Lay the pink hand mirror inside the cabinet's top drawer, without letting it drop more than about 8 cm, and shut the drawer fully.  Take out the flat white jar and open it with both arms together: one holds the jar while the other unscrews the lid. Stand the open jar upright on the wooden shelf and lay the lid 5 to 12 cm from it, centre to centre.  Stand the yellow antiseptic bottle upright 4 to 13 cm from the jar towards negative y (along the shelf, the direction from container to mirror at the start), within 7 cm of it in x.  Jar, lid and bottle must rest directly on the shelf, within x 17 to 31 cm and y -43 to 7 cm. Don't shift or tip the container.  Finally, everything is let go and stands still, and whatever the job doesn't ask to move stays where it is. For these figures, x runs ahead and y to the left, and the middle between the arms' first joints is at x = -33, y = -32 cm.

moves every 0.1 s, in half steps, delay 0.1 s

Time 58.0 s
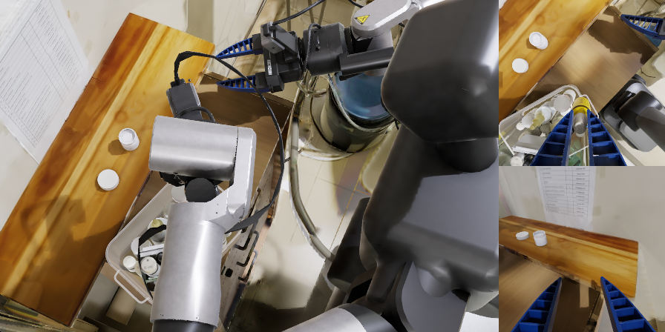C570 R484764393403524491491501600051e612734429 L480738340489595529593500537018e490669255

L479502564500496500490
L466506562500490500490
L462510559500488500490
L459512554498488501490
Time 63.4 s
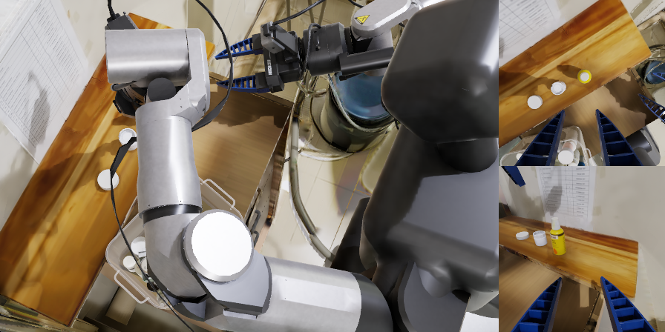C570 R484764393403524491491501600051e612734429 L459737366481595525580500560041e488672286

hold
hold
hold
hold
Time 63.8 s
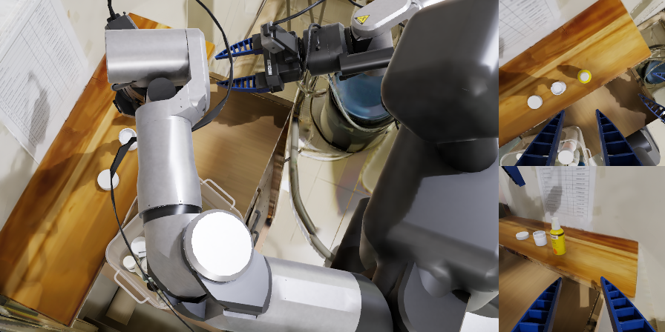C570 R484764393403524491491501600051e612734429 L459737366481595525580500560041e488672286

done
